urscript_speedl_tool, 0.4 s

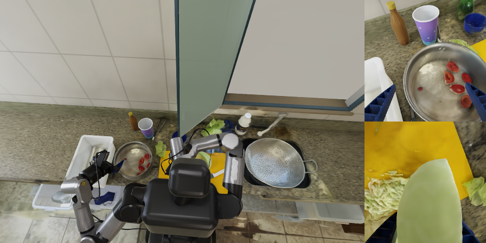R -19 1159 433, -4 99 13, -84 -10 54, 56. L -394 1059 422, 36 56 75, 89 3 -45, 102. Camera 1296, 1 84 54, 100 -1 0

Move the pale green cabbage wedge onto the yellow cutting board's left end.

speedl(in_tool([0.157, 0.063, 0.064, -0.03, -0.09, -1.06]), a=5) # right
rq_move(214) # right
speedl(in_tool([0.000, 0.000, 0.000, 0.00, 0.00, 0.00]), a=5) # left
rq_move(0) # left
